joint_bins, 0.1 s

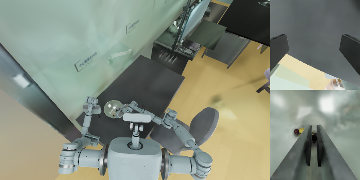R joints 14 108 14 -45 50 50 2, 530 211 53, 29 48 -83, 86 -51 0, 7. L joints -155 -89 101 -112 -6 132 -15, 443 415 110, -4 0 -100, 1 -100 0, 88. Camera -125 16 1444, 56 1 -83, 6 -100 3

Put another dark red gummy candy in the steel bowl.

127 127 127 128 127 127 128 0 128 128 128 128 128 128 128 252
